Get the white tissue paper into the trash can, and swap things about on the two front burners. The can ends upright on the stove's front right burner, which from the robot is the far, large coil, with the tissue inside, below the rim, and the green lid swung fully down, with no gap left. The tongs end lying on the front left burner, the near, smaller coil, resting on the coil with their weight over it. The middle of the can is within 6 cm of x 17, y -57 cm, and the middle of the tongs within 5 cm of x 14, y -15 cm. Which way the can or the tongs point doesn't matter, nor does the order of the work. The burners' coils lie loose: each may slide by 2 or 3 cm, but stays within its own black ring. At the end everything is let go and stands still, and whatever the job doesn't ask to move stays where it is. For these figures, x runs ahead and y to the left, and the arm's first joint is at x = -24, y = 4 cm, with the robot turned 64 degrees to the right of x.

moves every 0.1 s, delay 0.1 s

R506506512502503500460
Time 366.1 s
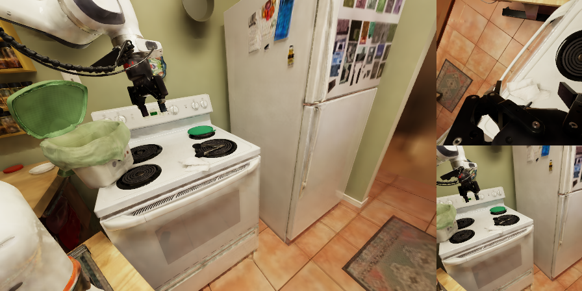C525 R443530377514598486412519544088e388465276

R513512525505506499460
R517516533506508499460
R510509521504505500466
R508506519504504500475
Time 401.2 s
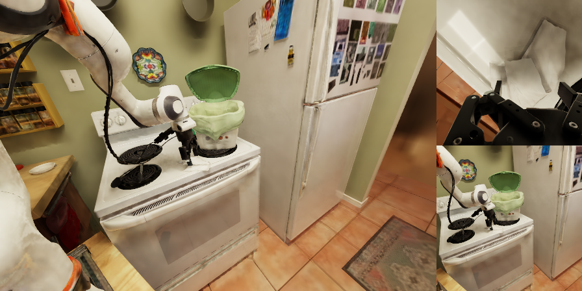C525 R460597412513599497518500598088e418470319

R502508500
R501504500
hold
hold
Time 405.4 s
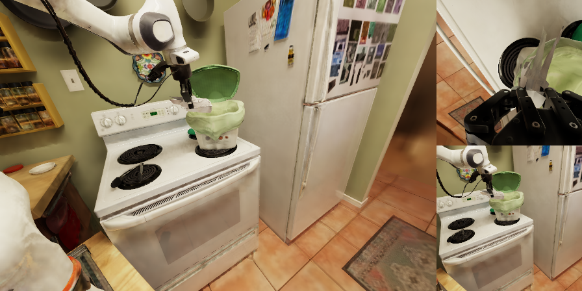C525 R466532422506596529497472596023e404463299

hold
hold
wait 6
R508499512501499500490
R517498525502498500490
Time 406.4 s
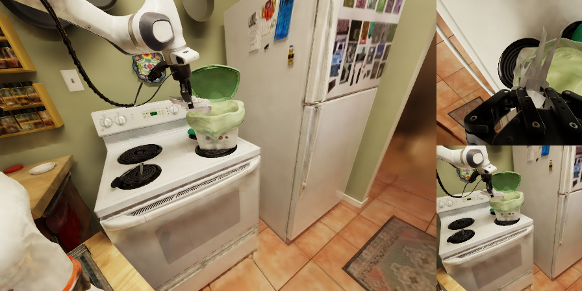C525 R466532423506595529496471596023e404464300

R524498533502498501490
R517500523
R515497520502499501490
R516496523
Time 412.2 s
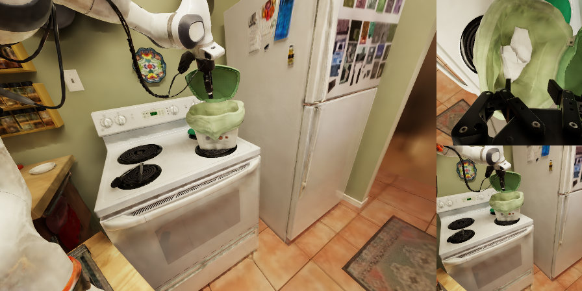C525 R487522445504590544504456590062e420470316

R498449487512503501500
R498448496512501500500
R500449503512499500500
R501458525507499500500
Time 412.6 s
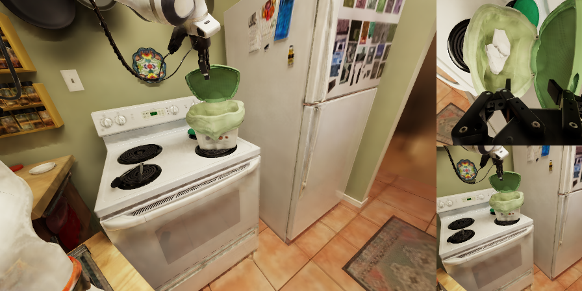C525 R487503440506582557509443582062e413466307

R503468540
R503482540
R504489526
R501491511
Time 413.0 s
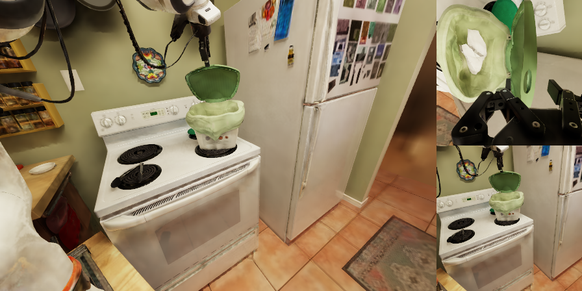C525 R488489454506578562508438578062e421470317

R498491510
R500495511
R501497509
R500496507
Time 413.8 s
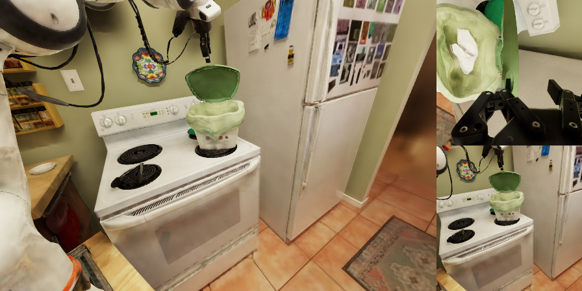C525 R489485461506578562508438578062e426474324

R499498502
hold
hold
hold
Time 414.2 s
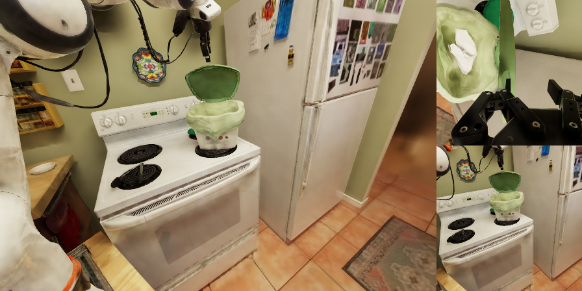C525 R489484462506578562508438578062e426475325

hold
R499508491498500500500
R498516482497501500500
R498523487496501500500
R498524500
R501528510
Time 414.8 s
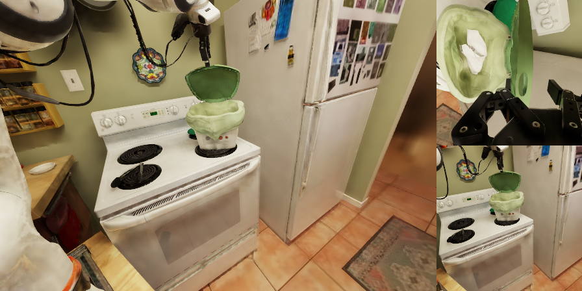C525 R488491458506581558509442581062e424472321

R503529510
R498523492504500499500
R497518476509500499500
R496514470509500499500
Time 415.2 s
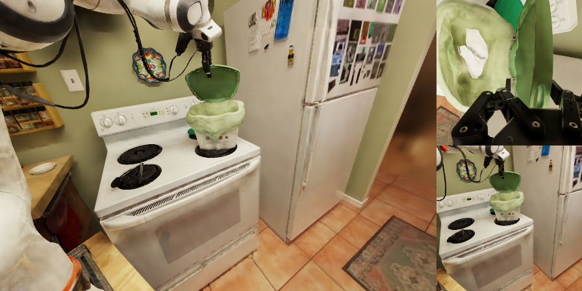C525 R489501461506580559509440580062e424472321

R496518473509500499500
R496522479510499499500
R499522478509500499500
R497520478509500499500
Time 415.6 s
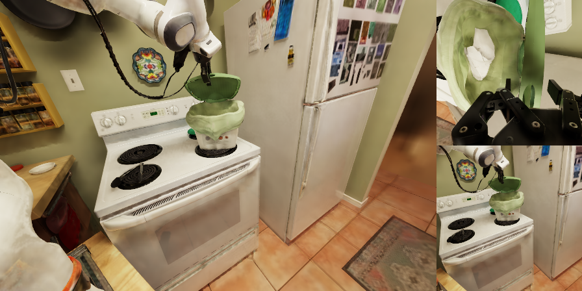C525 R487508450507571570508430571062e414466309

R497522481510500499500
R500524481509500499500
R498525483509500499500
R497521487510500500500
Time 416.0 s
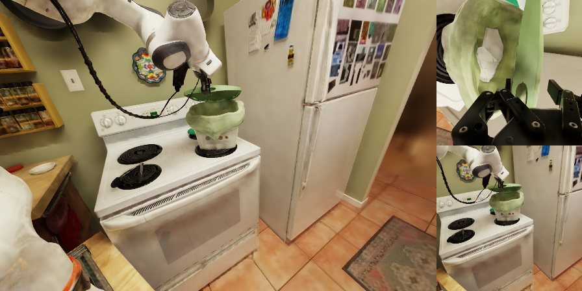C525 R487518441509562578507422562062e408464303

R499525486509500499500
R500513492505500499500
R500507495504500499500
R500510495504501499500
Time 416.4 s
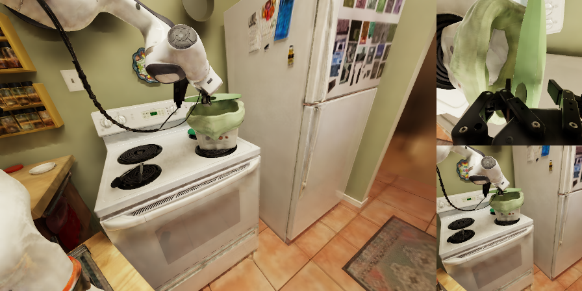C525 R486527437508553584506415553062e407464301

R500515494504501500500
R500511495504500500500
R501507497503500499500
R501507497503500499500
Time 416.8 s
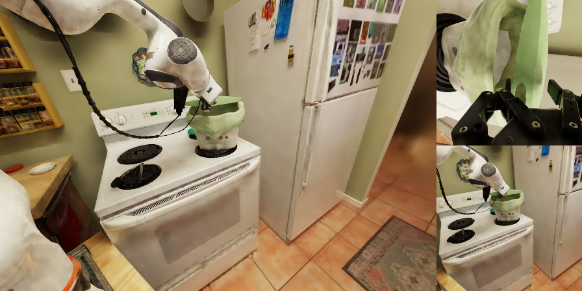C525 R485531436509549587505413548062e407464301

R500508497
R501507497502500500500
R501507497503500500500
R501504498
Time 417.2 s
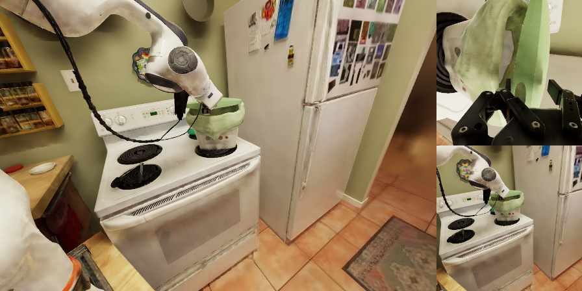C525 R485534435509547588505412546062e408464301

R501502498
hold
hold
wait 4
R499502489500500500526
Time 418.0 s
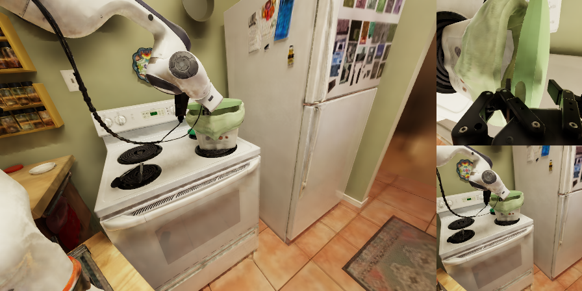C525 R486534435509545589505410544062e407464300

R498503478500500500526
R496500471500500500524
R496497472500500500515
R497483477500500500506
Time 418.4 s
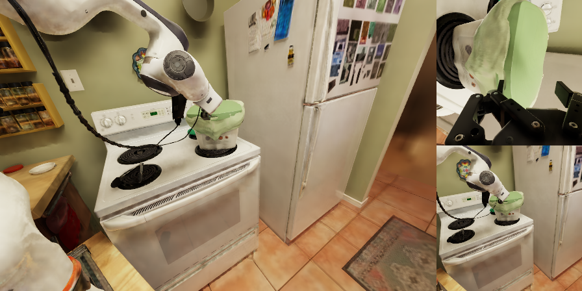C525 R485535426510545589505411544085e403463295

R498469479
R498457482
R497460483
R499480491
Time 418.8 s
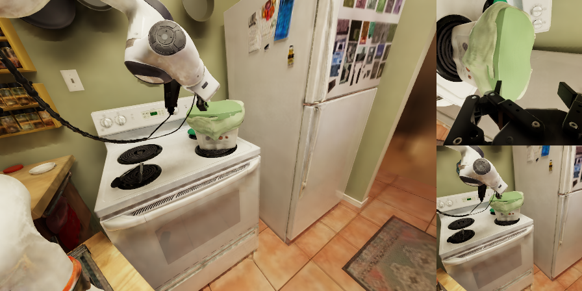C525 R484520418510544589505410544088e396463286

R500497498
R501507502
R501501502
hold
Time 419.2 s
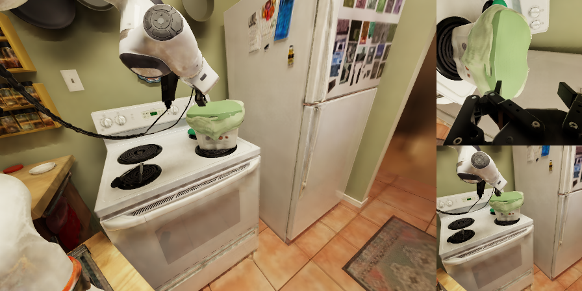C525 R483518416510545589505411545088e394464284

hold
hold
hold
hold
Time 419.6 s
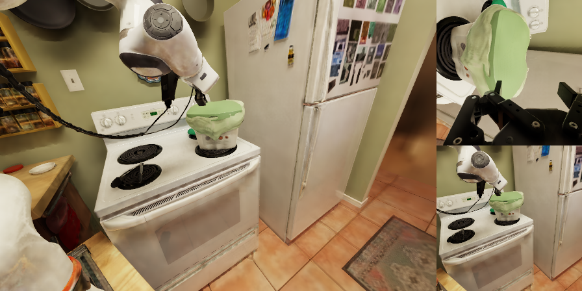C525 R483517416510545589505410544088e394464284

hold
hold
hold
hold
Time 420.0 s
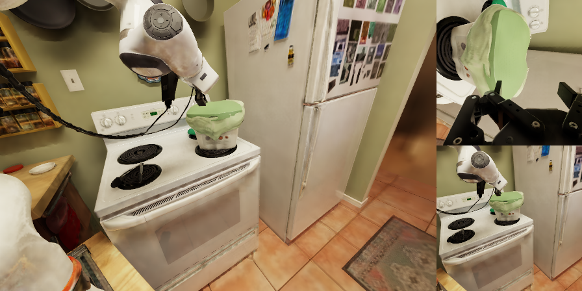C525 R484517416510545589505411544088e394463284

hold
hold
hold
hold
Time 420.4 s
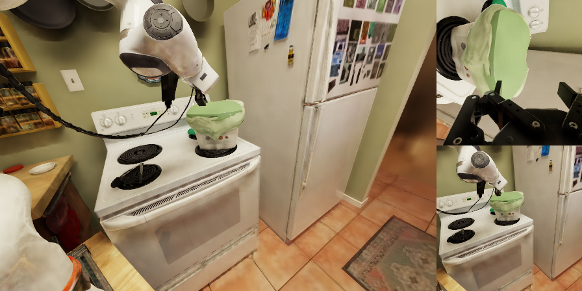C525 R484517416510545589505411544088e394463284

done
